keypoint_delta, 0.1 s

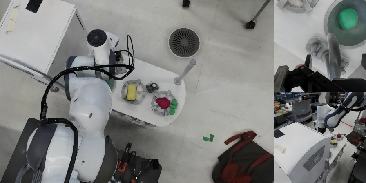R -137 1154 332, 1 100 0, -96 1 -29, 86. Camera 1302, 0 99 17, 100 0 0

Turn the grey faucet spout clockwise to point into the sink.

R500500500496500499505500502
